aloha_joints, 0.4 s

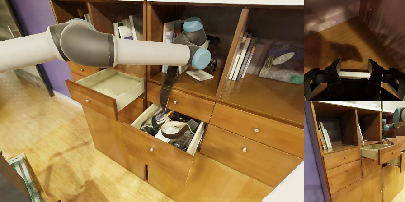R joints -205 -8 18 -136 -86 -5, 1003 -297 389, 57 -19 -80, -31 -95 0, 54. Camera 205 -594 708, 61 55 -57, 68 -73 1
[-3.575, -0.148, 0.307, -2.372, -1.500, -0.092, 0.63]

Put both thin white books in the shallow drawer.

[-3.575, -0.123, 0.290, -2.378, -1.500, -0.092, 0.64]
